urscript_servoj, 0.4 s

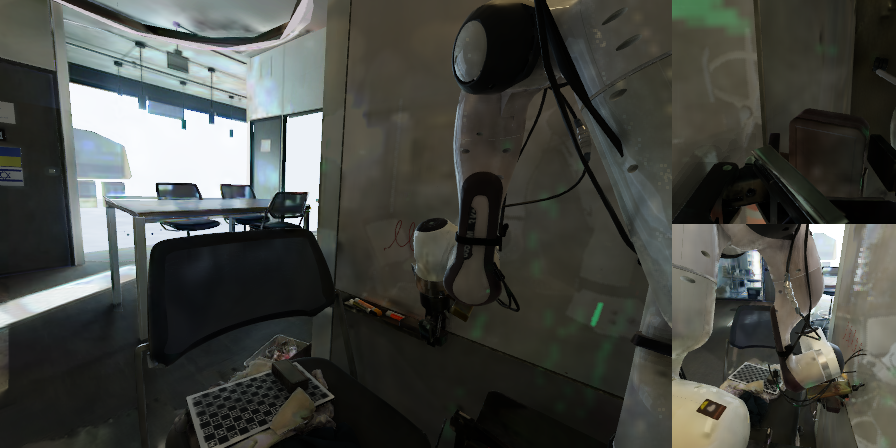R joints -6 24 -35 -144 -52 177 14, 367 -315 130, 1 -35 -94, -2 94 -35, 67. Camera 105 390 535, 68 -72 -16, -72 -69 6
servoj([-0.0986, 0.4248, -0.6098, -2.5103, -0.9163, 3.0820, 0.2440])
rq_move(59)

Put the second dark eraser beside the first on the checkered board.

servoj([-0.1032, 0.4248, -0.6098, -2.5101, -0.9197, 3.0841, 0.2440])
rq_move(174)
